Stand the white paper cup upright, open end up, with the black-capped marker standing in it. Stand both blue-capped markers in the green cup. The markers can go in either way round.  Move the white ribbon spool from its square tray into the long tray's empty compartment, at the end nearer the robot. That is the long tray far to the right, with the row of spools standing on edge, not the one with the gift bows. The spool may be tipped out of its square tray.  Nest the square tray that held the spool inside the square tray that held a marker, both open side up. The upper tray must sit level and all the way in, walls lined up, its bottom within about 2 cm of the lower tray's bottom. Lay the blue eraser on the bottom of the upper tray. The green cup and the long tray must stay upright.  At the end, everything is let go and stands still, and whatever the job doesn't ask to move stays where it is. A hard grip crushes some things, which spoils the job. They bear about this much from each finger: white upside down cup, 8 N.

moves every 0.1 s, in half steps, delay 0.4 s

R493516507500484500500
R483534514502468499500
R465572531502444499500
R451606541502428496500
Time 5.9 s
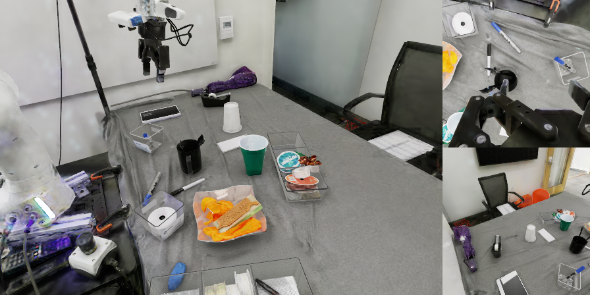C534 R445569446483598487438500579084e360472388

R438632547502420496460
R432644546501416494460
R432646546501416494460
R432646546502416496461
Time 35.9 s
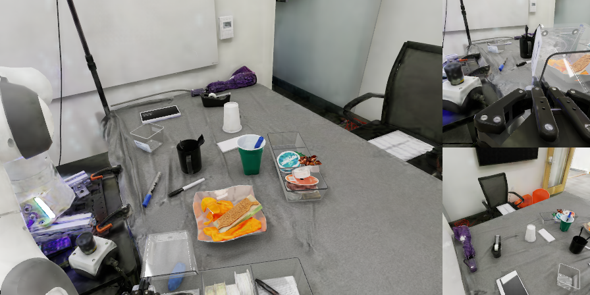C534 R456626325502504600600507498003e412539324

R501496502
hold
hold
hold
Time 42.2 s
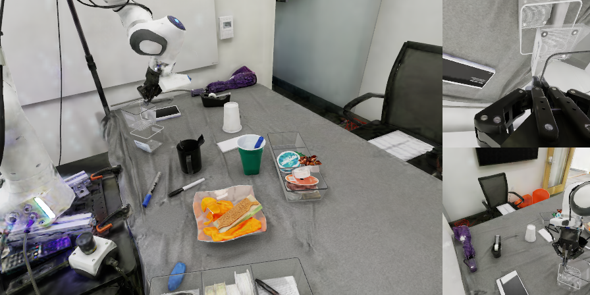C534 R419608496451585517445484418002e390479413

hold
hold
hold
hold
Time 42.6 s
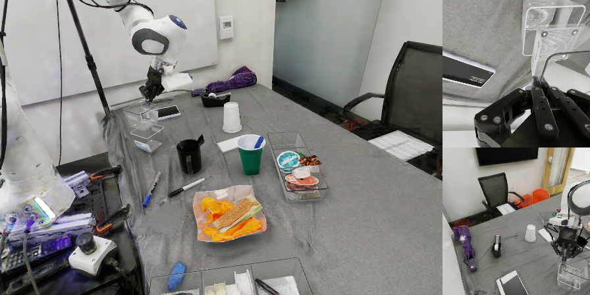C534 R420608496451585516447485416002e390479414

hold
hold
hold
R500520500
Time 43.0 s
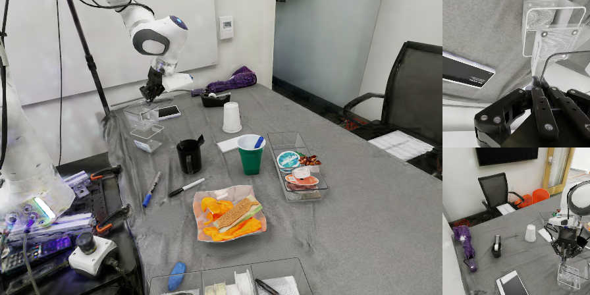C534 R421608496450585516447485416002e391480414

R500542500
R500558500
R501570502
R502572503
R502570503
R502558506
R503546508
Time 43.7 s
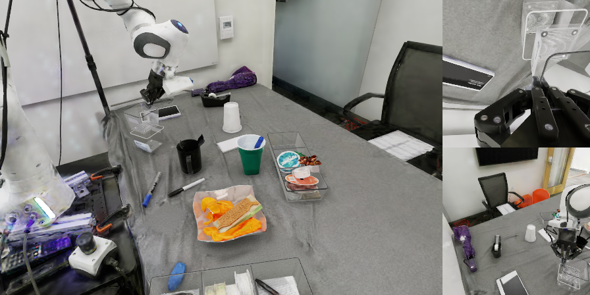C534 R420614495450585515447484417002e393481416

R501538509
R502534511
R502532511505502497498
R502534513505502497498
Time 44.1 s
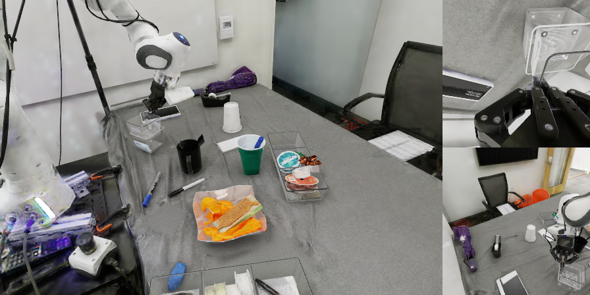C534 R420622495450585514448483416002e397484419

R501526512
R499518513
R501510512
R502506513504504499498
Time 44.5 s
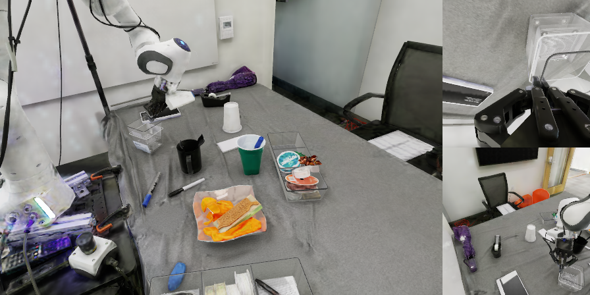C534 R421626494450586514448484416002e399486421

R502504513504504499522
R500504510504504499522
R498502508504502499520
R498502504502500499511
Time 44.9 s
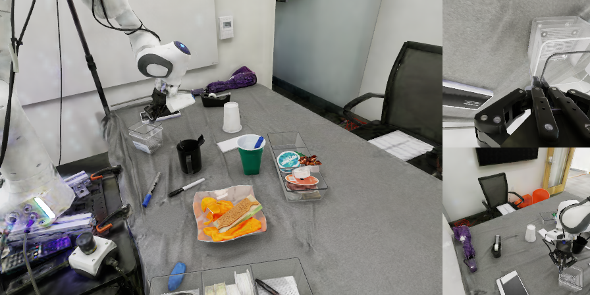C534 R421628494451586514448484416002e400487421

hold
hold
hold
hold
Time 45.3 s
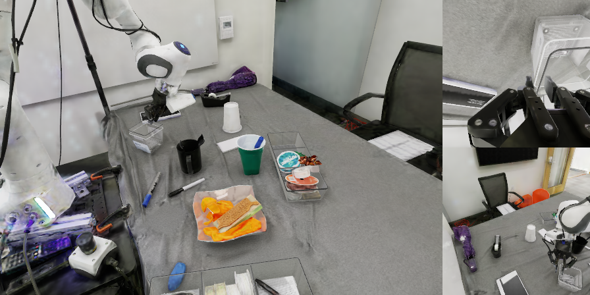C534 R421628496451586516447486417024e400487422

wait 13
R505470497
R509440496
R518408483497504499500
R518382470494510499500
R525378430487526492500
R526384390478540486500
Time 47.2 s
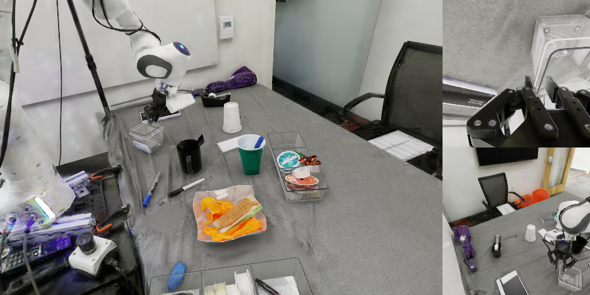C534 R421628496452586517447486416024e399486420

R525410349474548484500
R523432324473552482500
R523456314473550482500
R525472313475550481500
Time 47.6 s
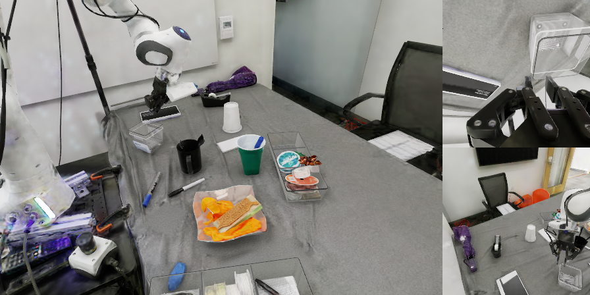C534 R427613491456588518439486422024e392480413

R528486318476546483500
R531494323479544483500
R538500329479542483526
R543504332480542482526
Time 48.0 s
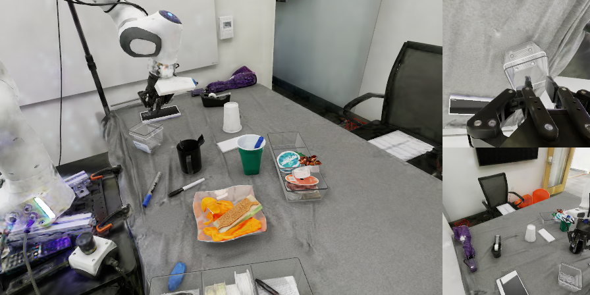C534 R433607465468594515422483440024e378473400

R548508336481540484524
R552510338481538484515
R554514339483536485506
R555518341483536485500
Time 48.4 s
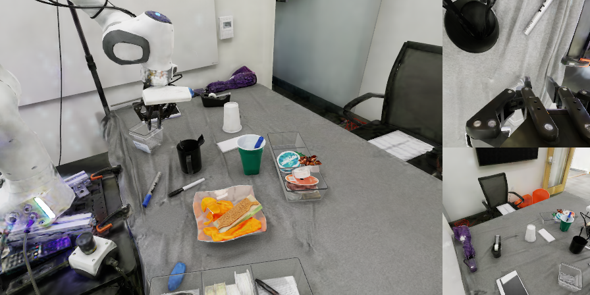C534 R439608438478597509410484459035e369472393

R554522342484536487500
R554528342482534488500
R550538340482534488500
R547546339480534489500
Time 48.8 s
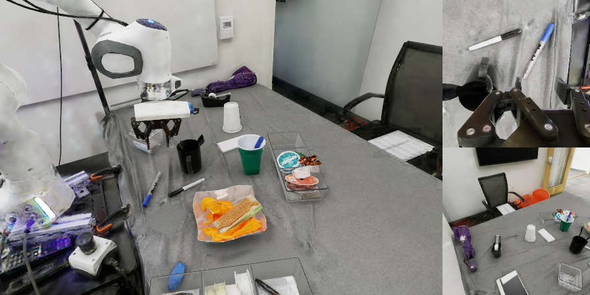C534 R448612413487599503404488476050e367472390

R542554338480536489500
R539558337479536488500
R536568337478538489500
R533574336478538489500
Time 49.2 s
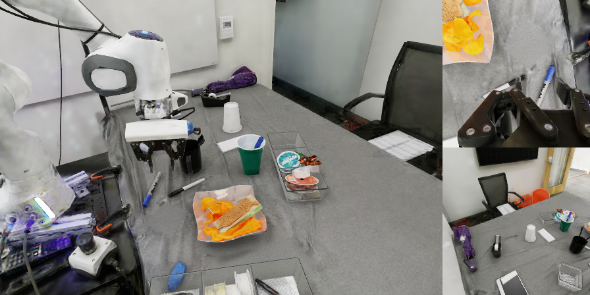C534 R454616388494600495401494491050e371472388

R534590345477538487500
R536604351475540488500
R533604375479536490500
R534598394480530492500
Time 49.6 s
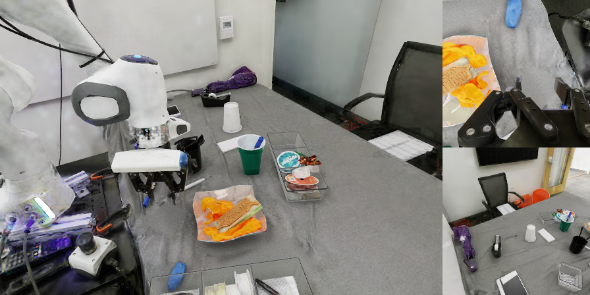C534 R457624364499599485400501508050e382474385

R532570427485520496500
R530542452489514498500
R528518471492508498500
R525504476493506497500
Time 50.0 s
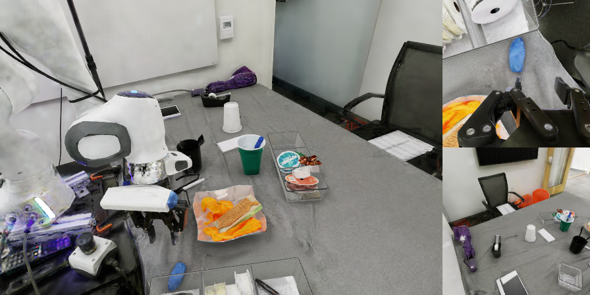C534 R459635348502597476403508522050e396478380

R520496476493506497500
R516496477493506497500
R514498481494504499500
R508502487
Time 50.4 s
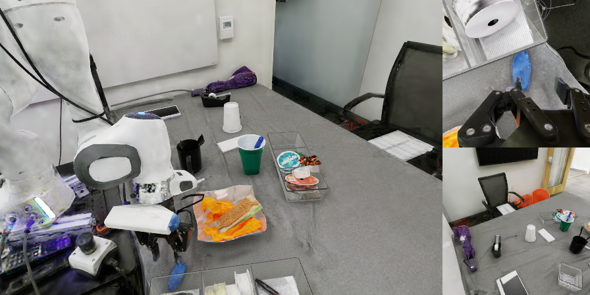C534 R460642343501596474404509526050e407484379

R503504493
R498504497
hold
hold
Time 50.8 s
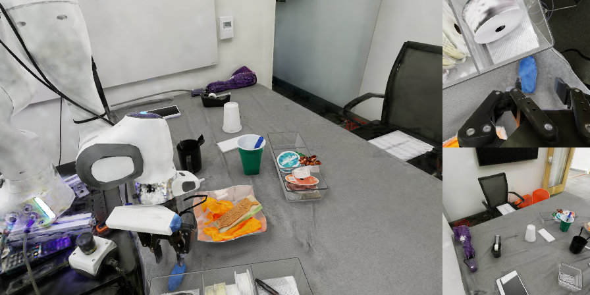C534 R463642341503596472405511528050e408484379

hold
hold
hold
hold
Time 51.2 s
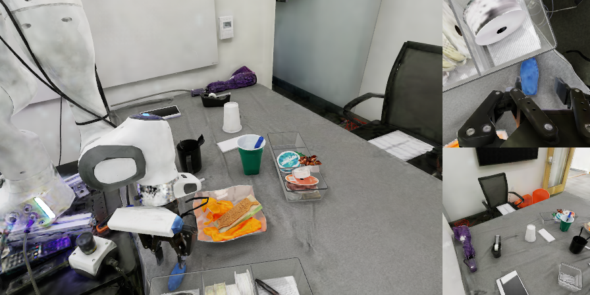C534 R463642340502596471405510528050e409485379

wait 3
R503512498500494500500
R507528493500486500500
R509542489500488500500
R511554488502492499500
R510550490
R511542495
R511530498
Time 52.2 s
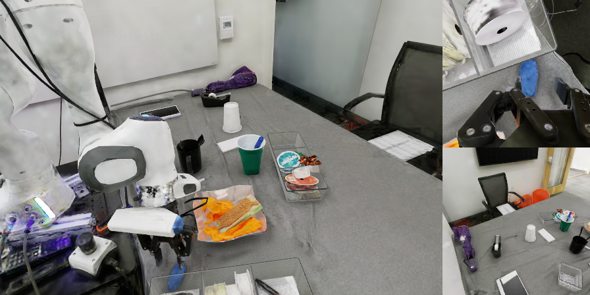C534 R462643340502595470404510525050e410486379

R512520499
R511514502
R509510503
R508510504
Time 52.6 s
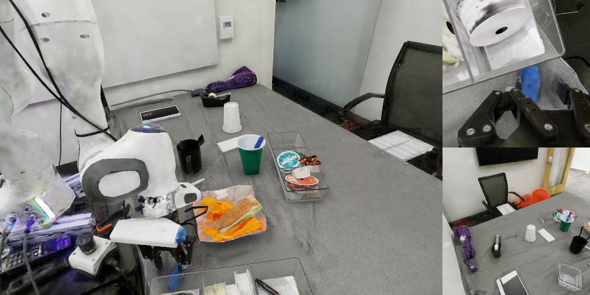C534 R462648338502595470403509523050e415489379

R507508503
R504508502
R503506501
R503504501
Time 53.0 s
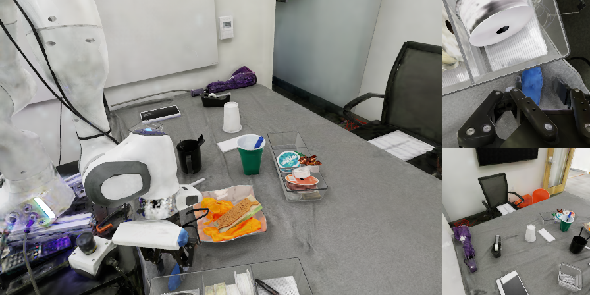C534 R463650338502595470403509522050e417491379

hold
hold
hold
hold
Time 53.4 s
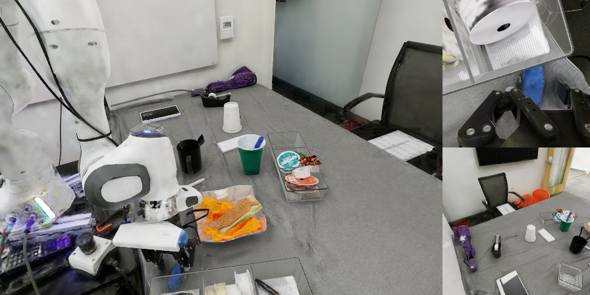C534 R463651338503596471403510522050e418492379

hold
R498500501500500500460
R498500501500500500460
R498500501500500500460
R495498503500500500462e497496502
R492498503500500500470
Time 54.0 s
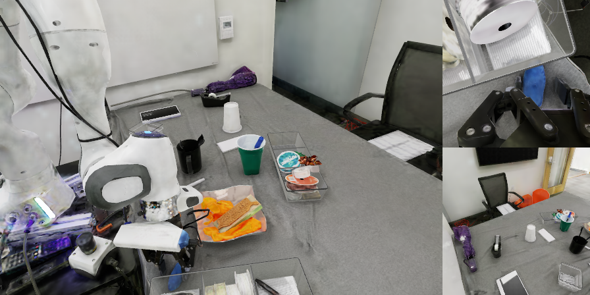C534 R464651338503596471403510522048e418492380

R495498503500500500472
R492474517500500500472
R491450533500500500472
R489422551
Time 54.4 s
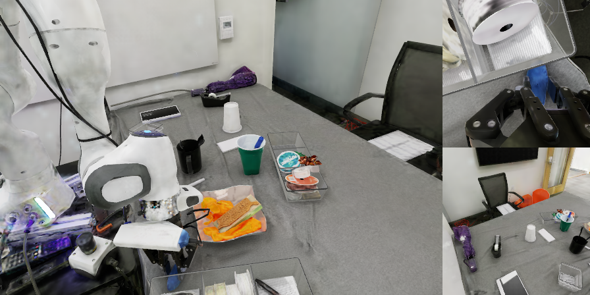C534 R464650338504596471403511522028e418491380

R484400565
R481380586504498502490
R477370601508494504490
R475362619509488506490
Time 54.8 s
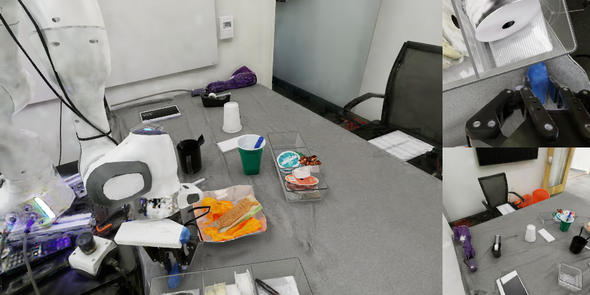C534 R465648340505595470403511521028e414489381

R472358629510484508490
R467364639513482508490
R460374644513482508490
R449396652513482508490
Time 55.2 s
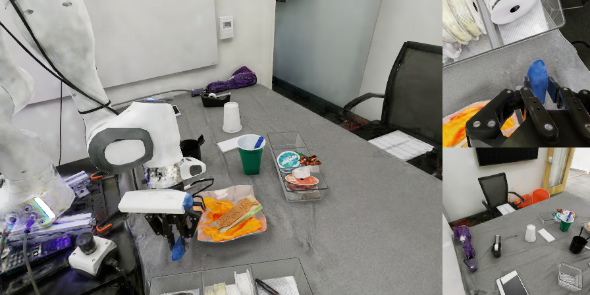C534 R468633352505596472403512521028e400480383

R438416657513482508490
R427434662512482506490
R422446663512482506490
R420454662512484506490
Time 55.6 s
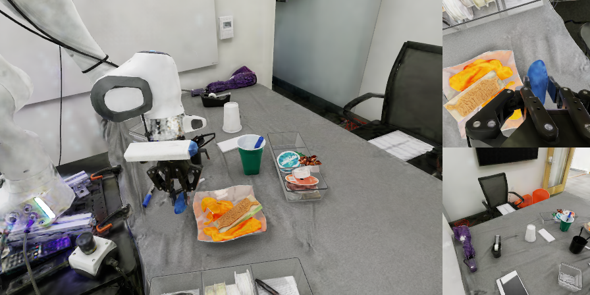C534 R468618370505597475402509515028e382474386

R421456661510486508490
R416462657509488506490
R411466653509488506490
R399474647509490506490
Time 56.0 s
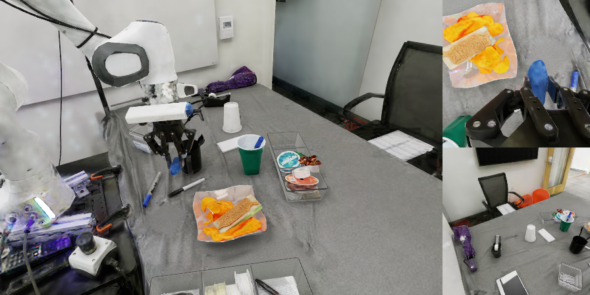C534 R462608398505598481400507506028e368472387

R389482639509490506490
R381486635509488506490
R376490631509488506490
R380498629509488506490
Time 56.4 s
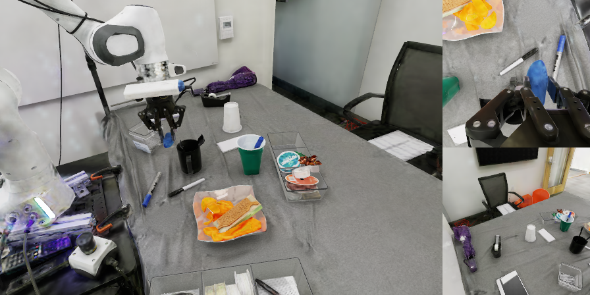C534 R454604420505599485400505500028e362472387

R384506628509488506490
R399526628510488508490
R416546633510486508490
R431570637511486509490
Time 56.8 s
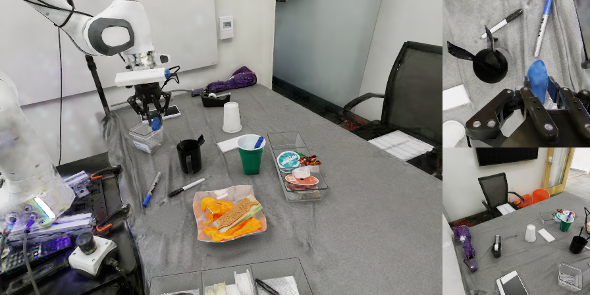C534 R437602446504599490400504492028e360472388

R442586642510486510490
R454584627508488512490
R462576611507490510490
R475550573504494509490
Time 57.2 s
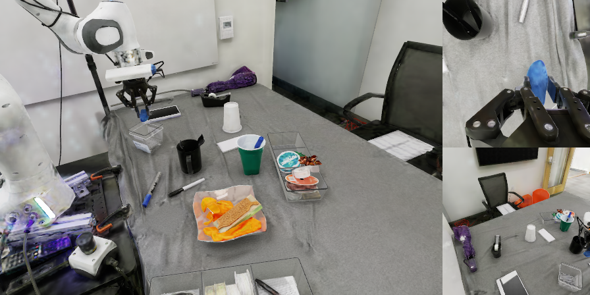C534 R424606465505600496401504485028e363472392

R486528543502496506490
R492510520
R492500510
R492498506
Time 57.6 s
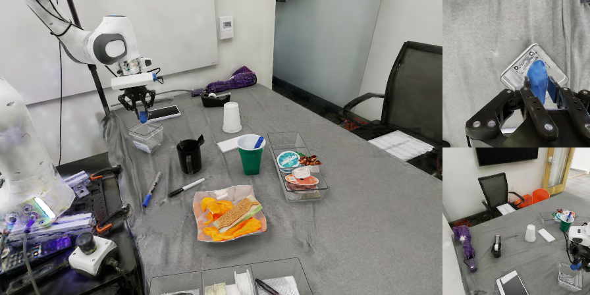C534 R418617481502600500402502479028e373473404

R491498504
R492498503
R496498501
hold
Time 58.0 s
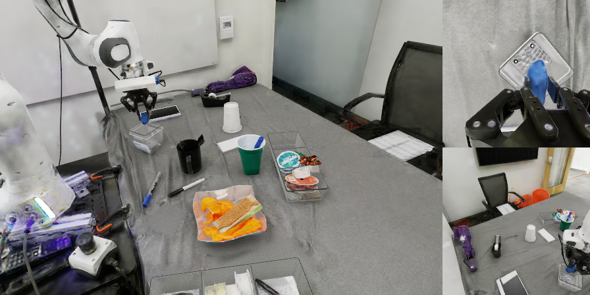C534 R418618484501600500402501478028e376474408

hold
hold
hold
hold
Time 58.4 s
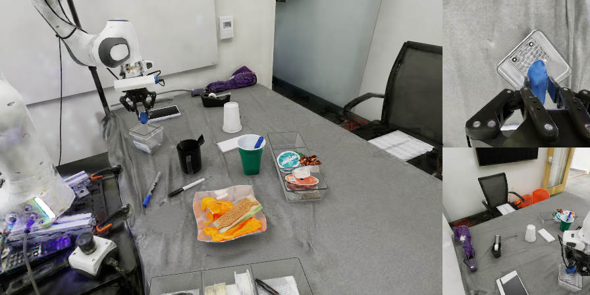C534 R417618484501600500403501477028e376474408

hold
hold
hold
hold
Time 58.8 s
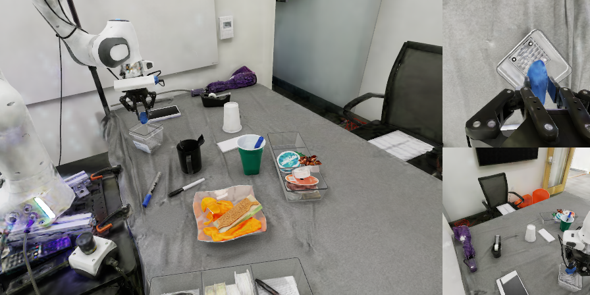C534 R417618484500600500402500478028e376474408

R497522495
R497548492
R497574492
R497594492
R500600493
R501598494
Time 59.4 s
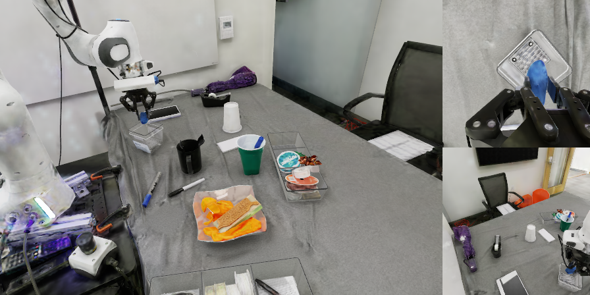C534 R417619484500600500402500479028e377475409

R503582498
R504568499
R505554504
R505548507
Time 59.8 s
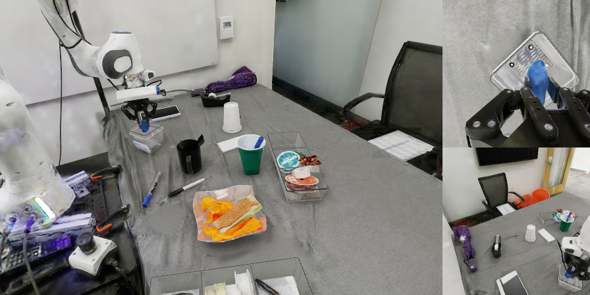C534 R416630483499600500403499477028e383478415

R503536508
R500528507
R500520507
R500514507
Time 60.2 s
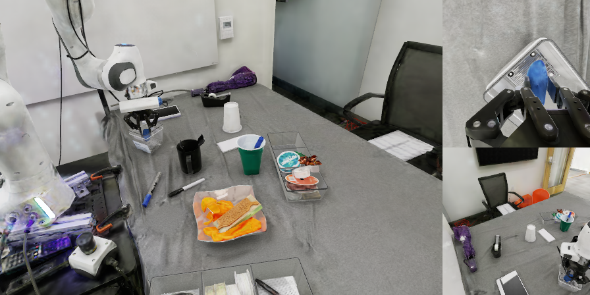C534 R417638482499600500403499477028e389481420

R502512506501502497514
R501512504501502497508
R499512503501502497508
R499510503
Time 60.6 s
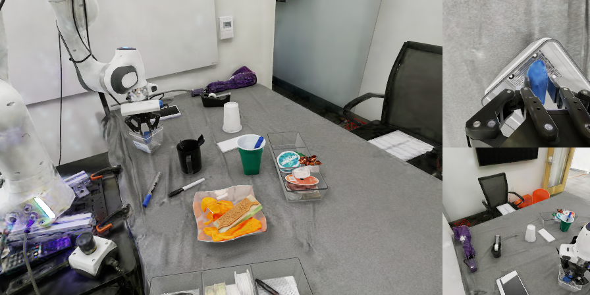C534 R417640482499600500403499477028e390482422

R498506501
R501502502
hold
hold
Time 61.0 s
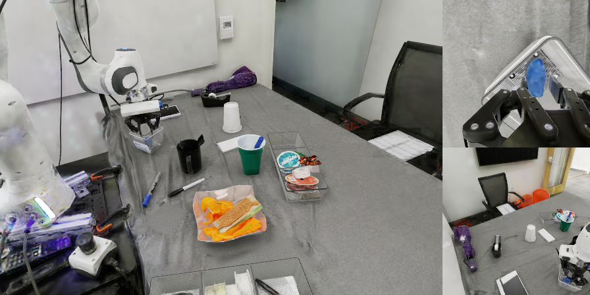C534 R417641483500600500402500478035e390483423

hold
hold
hold
hold
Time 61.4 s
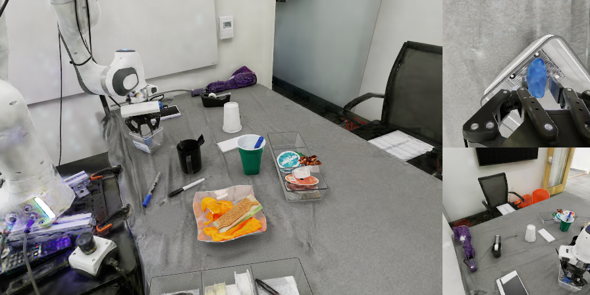C534 R417641483500600500402500478035e390482422

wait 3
R499470498
R499442498
R499406498
R498378494
R502364489
R503362486501500502500
R542398498512512499500
R578432512525524497500
R615470523529532497500
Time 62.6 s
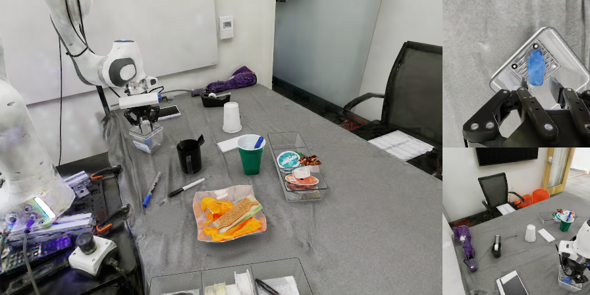C534 R418629486501600501402501480035e384479416

R641494532532536497500
R654506544532534497540
R659514555530532498540
R661518564530530498540
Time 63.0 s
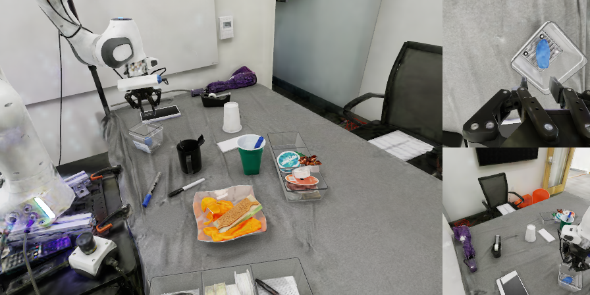C534 R427615488504599510400505492035e379475409

R661520569528528498537
R662520570528528498528
R664520572529528497520
R662518573532528497511
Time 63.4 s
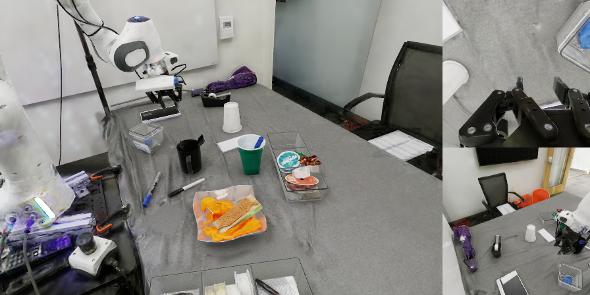C534 R447614493510597523401508510051e386477411

R662518573532530497500
R662518573535534498500
R662518573538536496500
R639516567537534497500
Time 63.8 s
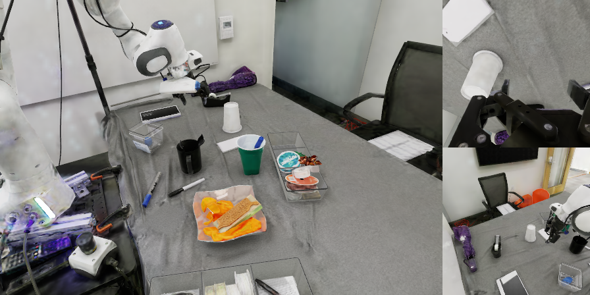C534 R475615502519592535405508530084e401485417

R617518558535534498500
R574514541524524500500
R539510529516514501500
R515506519509508503500
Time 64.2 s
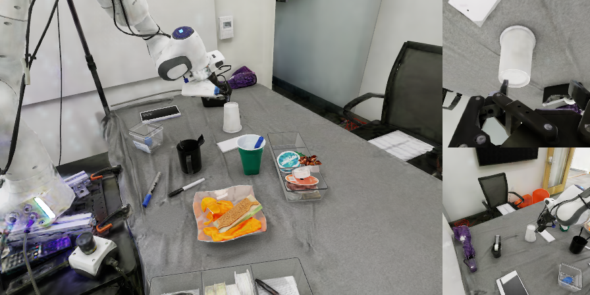C534 R495615509529585544411506546084e413494420

R503500512508504504500
R500500507505504504500
R501500504505502504500
hold
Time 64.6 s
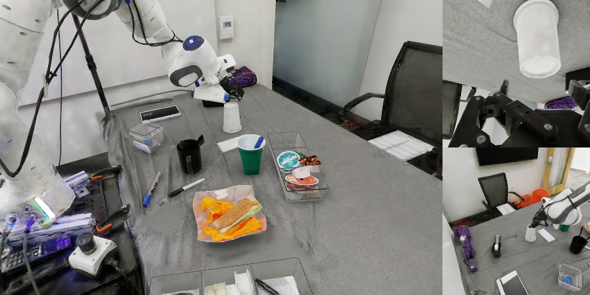C534 R507617514535580549417503556084e421502421

hold
R500504500
hold
hold
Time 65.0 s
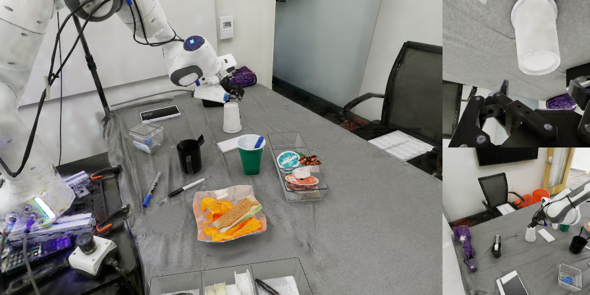C534 R507616515535579550418500557084e422503421

hold
hold
hold
hold
